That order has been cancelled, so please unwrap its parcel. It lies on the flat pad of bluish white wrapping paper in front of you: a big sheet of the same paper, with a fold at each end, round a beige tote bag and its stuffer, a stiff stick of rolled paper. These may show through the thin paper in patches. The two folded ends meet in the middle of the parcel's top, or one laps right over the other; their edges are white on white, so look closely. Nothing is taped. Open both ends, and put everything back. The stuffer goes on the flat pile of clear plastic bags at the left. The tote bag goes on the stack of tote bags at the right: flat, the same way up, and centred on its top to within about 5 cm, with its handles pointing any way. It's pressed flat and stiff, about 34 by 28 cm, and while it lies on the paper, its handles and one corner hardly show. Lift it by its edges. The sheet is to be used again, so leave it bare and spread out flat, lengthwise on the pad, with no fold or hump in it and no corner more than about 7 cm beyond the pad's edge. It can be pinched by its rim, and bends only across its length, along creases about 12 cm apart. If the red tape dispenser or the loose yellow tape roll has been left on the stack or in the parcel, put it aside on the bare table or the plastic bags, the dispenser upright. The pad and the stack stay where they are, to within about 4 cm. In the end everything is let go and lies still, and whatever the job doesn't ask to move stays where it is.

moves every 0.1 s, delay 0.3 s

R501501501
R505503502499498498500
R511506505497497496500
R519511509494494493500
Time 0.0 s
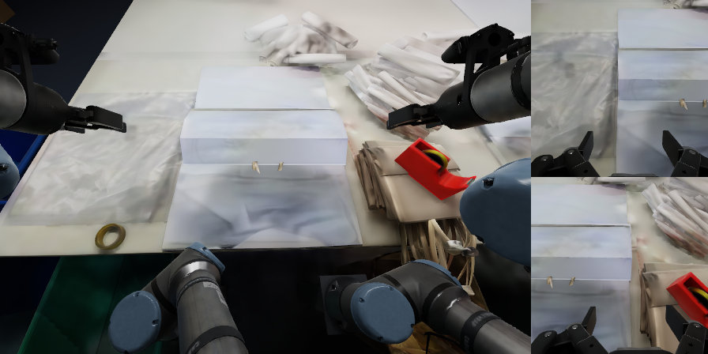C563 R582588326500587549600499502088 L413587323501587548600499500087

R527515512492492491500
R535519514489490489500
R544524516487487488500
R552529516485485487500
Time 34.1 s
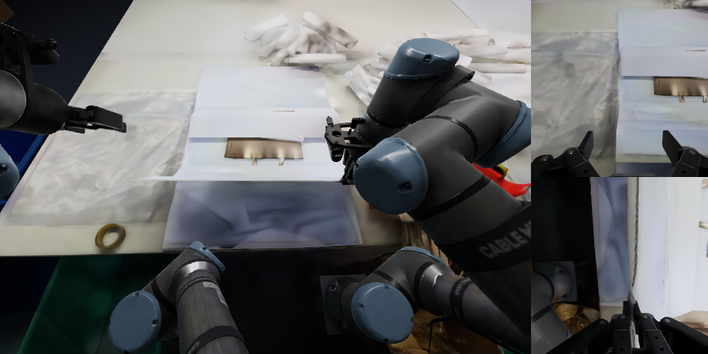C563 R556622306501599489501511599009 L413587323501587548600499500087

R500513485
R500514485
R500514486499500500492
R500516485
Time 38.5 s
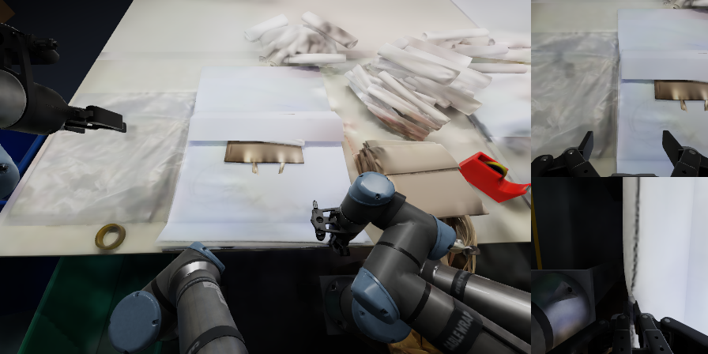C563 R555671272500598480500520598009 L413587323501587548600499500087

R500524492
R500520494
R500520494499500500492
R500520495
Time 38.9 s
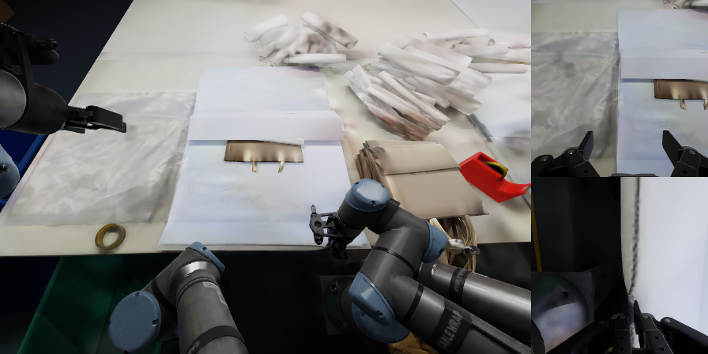C563 R555677271500598480500520598009 L413587323501587548600499500087

R500521495
R500516496499500500523
R500511497499500500523
R500506498499500500523
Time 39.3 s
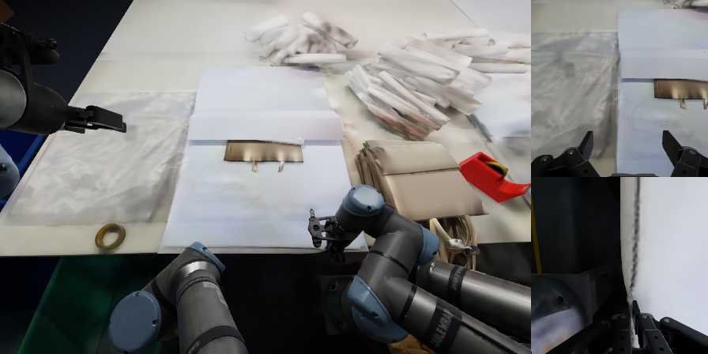C563 R555682269500598479500521598008 L413587323501587548600499500087

R500503499499500500523
R499502500499500500512
hold
hold
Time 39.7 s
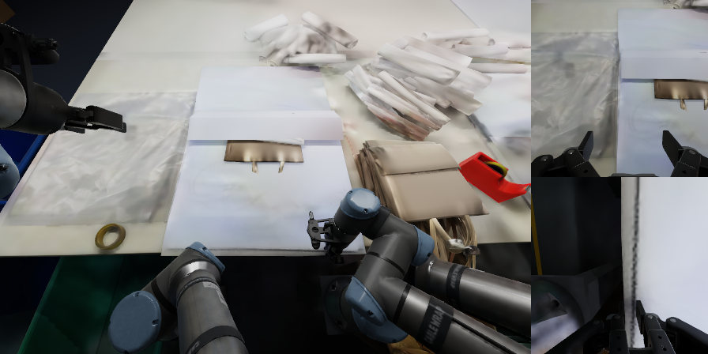C563 R555685268500598478500522598025 L413587323501587548600499500087

hold
hold
hold
hold
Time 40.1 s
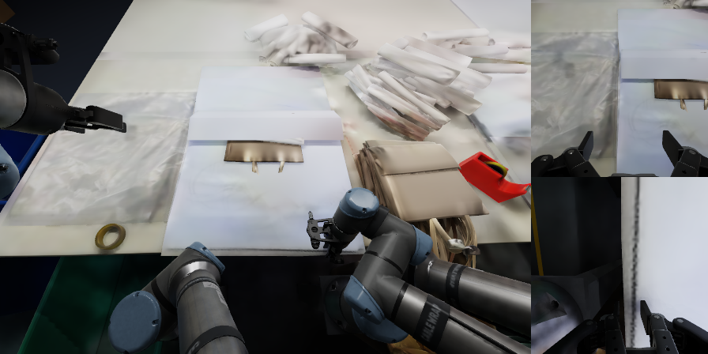C563 R555685268501597477500523597030 L413587323501587548600499500087

hold
R500480514502500500540
R500461528504500500540
R500454538505500500540
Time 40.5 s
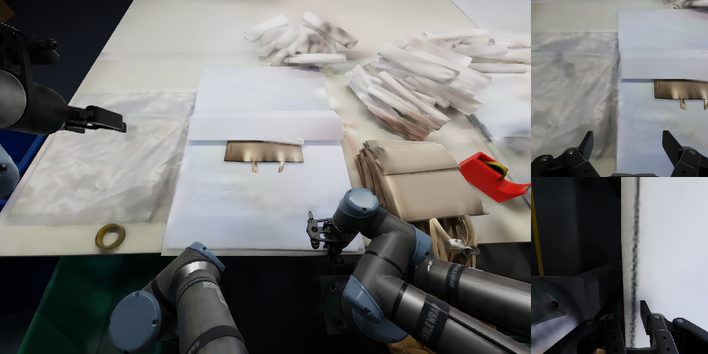C563 R555686268500597477500523597030 L413587323501587548600499500087

R501454543507500500540
R501458544507500500540
R501462545507500500527
R501473534506500500518
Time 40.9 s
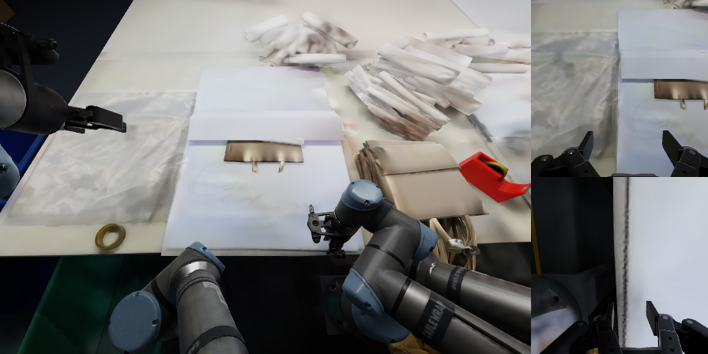C563 R555679274500598480500520598053 L413587323501587548600499500087

R501482524504500500518
R501490513502500500505
R501495507
R500498503
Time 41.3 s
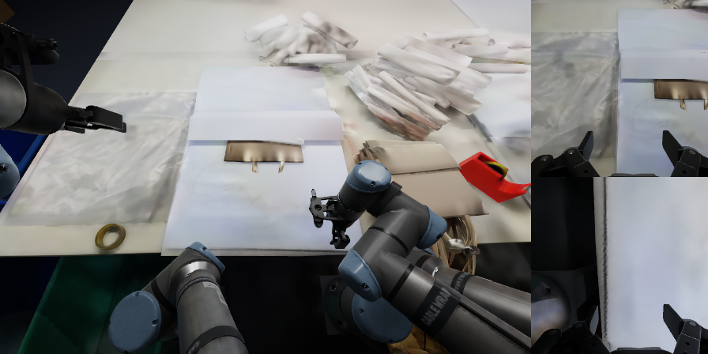C563 R555670284500599485500515599085 L413587323501587548600499500087

hold
hold
hold
hold
